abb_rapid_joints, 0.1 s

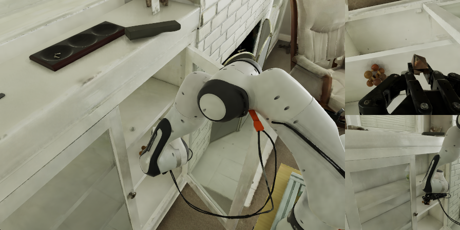R joints -6 55 5 -112 25 188 -20, 631 -49 122, 33 -1 -94, 13 99 4, 20. Camera 144 496 1088, 41 -62 -67, -83 -55 0
MoveAbsJ [-5.6,55.0,5.1,-112.0,25.2,188.1,-19.9], vmax, fine, tool0;
g_MoveTo 20.4;

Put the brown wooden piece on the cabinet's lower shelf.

MoveAbsJ [3.2,67.4,-0.6,-100.7,31.7,195.7,-12.1], vmax, fine, tool0;
g_MoveTo 0.0;
